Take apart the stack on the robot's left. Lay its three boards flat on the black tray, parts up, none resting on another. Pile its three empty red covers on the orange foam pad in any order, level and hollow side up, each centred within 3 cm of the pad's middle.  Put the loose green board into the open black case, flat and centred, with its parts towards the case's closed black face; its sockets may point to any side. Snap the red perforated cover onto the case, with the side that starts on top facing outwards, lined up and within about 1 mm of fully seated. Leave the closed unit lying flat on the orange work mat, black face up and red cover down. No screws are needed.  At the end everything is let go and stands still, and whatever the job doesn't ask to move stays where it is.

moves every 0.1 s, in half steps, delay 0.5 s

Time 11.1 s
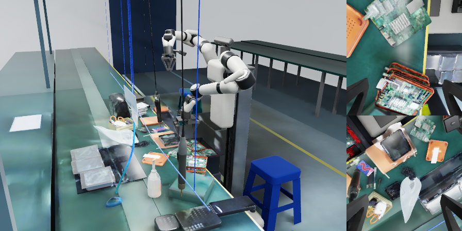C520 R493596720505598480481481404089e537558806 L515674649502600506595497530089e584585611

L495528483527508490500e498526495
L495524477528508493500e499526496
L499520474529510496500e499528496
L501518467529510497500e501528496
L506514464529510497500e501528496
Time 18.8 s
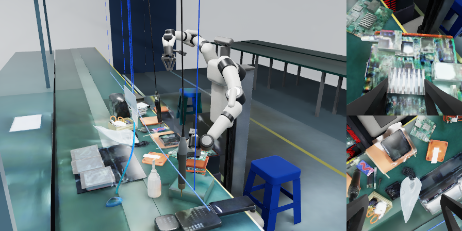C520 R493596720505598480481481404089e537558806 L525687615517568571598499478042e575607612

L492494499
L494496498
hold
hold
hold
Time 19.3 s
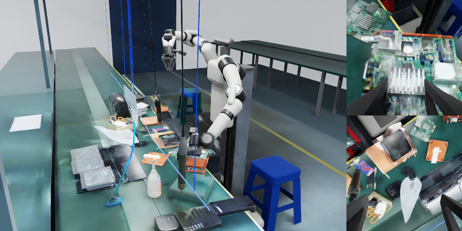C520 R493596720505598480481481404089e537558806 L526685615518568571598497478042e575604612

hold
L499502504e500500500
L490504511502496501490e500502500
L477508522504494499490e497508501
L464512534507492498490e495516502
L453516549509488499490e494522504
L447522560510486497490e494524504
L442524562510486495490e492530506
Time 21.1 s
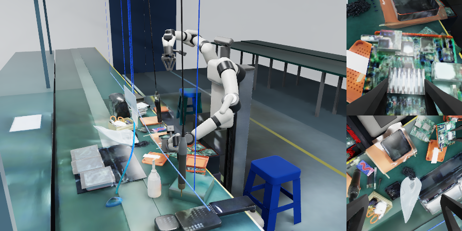C520 R493596720505598480481481404089e537558806 L491691641491558581599498512042e571617615

L438498537499466497490e501548526
L446496527497464497490e503546527
L452492517495462496490e503544527
L460492505496462494490e504544529
L468490495496464494490e504542529
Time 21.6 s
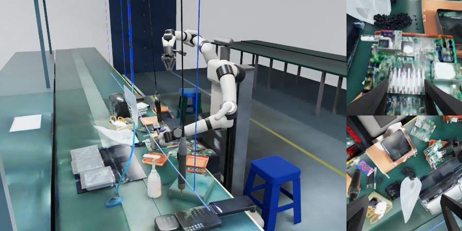C520 R493596720505598480481481404089e537558806 L468691656467557576590494543042e570629621

L478490486494464494490e506538530
L486490480493464495490e507536528
L494490476493464495490e509534529
L504494472492466493490e508530526
L509494469494470492490e508528526
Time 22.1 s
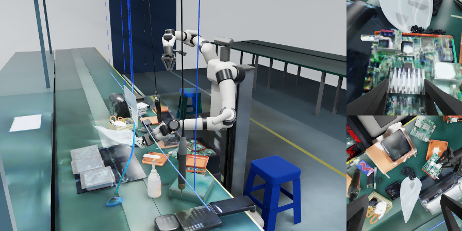C520 R493596720505598480481481404089e537558806 L456689657448561560573494568042e570639626

L511492470494472494490e506524524
L515494471494474494490e505520521
L516496478496480494490e506518519
L514498478496482494490e505514515
L512498483497486497490e502510511
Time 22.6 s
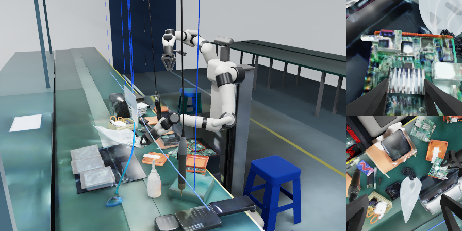C520 R493596720505598480481481404089e537558806 L453686649436567538547495588042e571646633

L509498493499492497490e504506508
L505500498e501504504
hold
hold
hold
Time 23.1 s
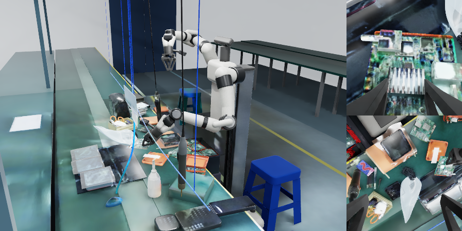C520 R493596720505598480481481404089e537558806 L456685642434572522530497595041e572651637

L503500497
hold
hold
hold
L489504507500496500490
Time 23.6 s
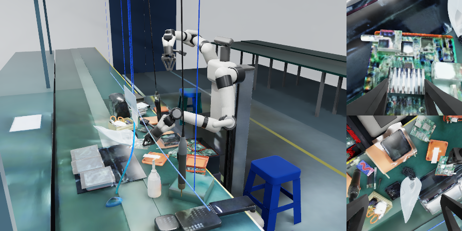C520 R493596720505598480481481404089e537558806 L456685642434572521527497596041e572651638

L478508513500492500490
L456518529500484500490
L438526542500480500490
L413524560502474501490
L395526567502468501490
L390522577503466503490
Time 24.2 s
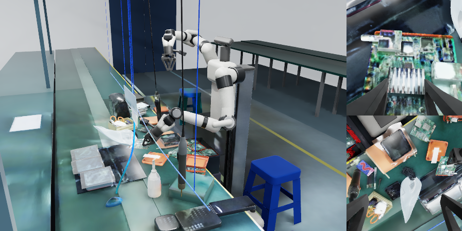C520 R493596720505598480481481404089e537558806 L455685642433572518525498597041e570652640

L390518577502468505490
L415526559502476505490
L441532547501486504490
L467534526499494502490
Re508492494 L487532519
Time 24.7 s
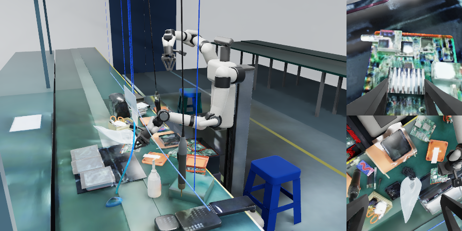C520 R493596720505598480481481404089e537558806 L438695651433574500500500600041e553653659

Re509492493 L488520515
R496490494500496506500 L488514517
R503492491500494506500 L485506524
R501500496 L484500526
L484496528e479474516
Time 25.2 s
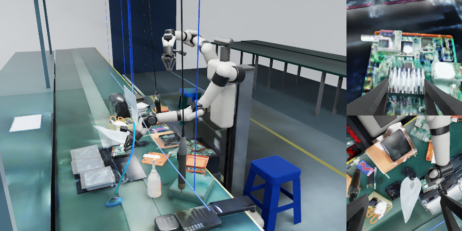C520 R493597721506598480479482404089e537558806 L424705663433574490484499599041e536642674

L485498529
L489496524
L492496516
L496498505502502501515
L494496504501502503515
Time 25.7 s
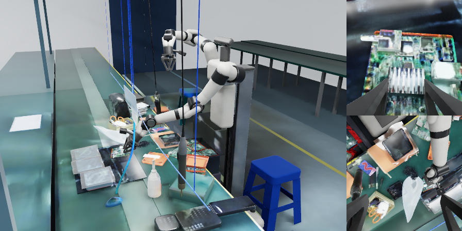C520 R493597721505598481480482404089e539557806 L422709666433573489483500599041e531637676

L497498501499502502514
L497498503
hold
hold
hold
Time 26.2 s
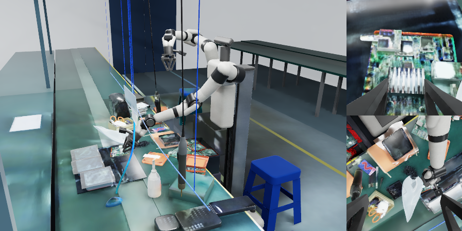C520 R493597721504598481480482404089e539557806 L421709669433573489483499599047e529634678

hold
hold
R505510491501500498460 L504486501
R508520484501500498460 L506474500
R518538468503502499460 L522464485
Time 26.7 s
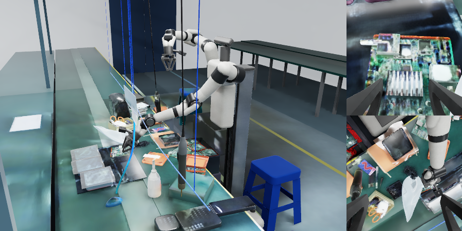C520 R493597721504598481480482404089e539557806 L420708669432573489484500599054e530635677

R526552456504502499472e482502485 L536460477499500496500
R539570439504502499487e468506478 L561470454499512496500
R538566429504502506500 L580482435499524496500e586570444
R545572421505500504500 L599500412496528494500e596560415
R551590423507500498500 L608510407494530492500
R550590420505500498500e421522429 L607502415496532492500
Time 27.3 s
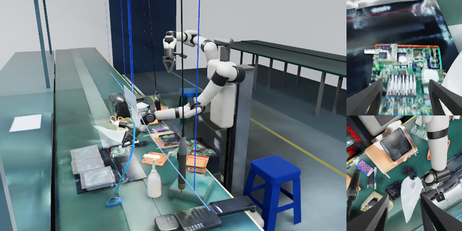C520 R495602717504598482479483404034e536558804 L421699669431572491486499599054e536641675

R553588417504500499500e427514412 L601492413495532496500
R542580417505502504500 L601494413497532497500
R541576415505500504500 L603496409496532494500
R550588420506500500500 L601492413495534496500
R553588417504502499500e448538371 L599490419497534497500
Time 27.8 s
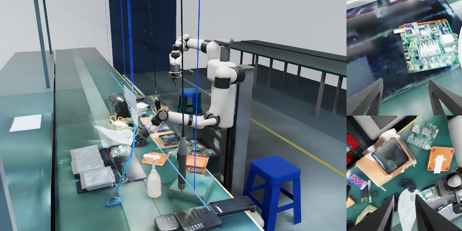C520 R504623700503599488476489403026e521564795 L440693653431572507510499600054e556654658

R552588419504502499500e463542366 L603494420498534495500
R552586419506500500500 L602494424498534495500
R553584417506500500500 L602494424498534495500
R556590420507502498500 L601494426498534495500
R552582421504502499500 L603498424498534495500
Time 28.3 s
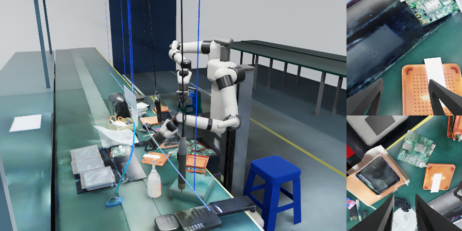C520 R515646680501600493474493404026e504572769 L463688632437573527539500592054e579648632

R549578422504502499500 L604502423498532493500
R540570419 L598502427500532494500
R531564413 L593498429499530496500
R520548420 L577496440499524496500
R516538427 L564496451499520496500
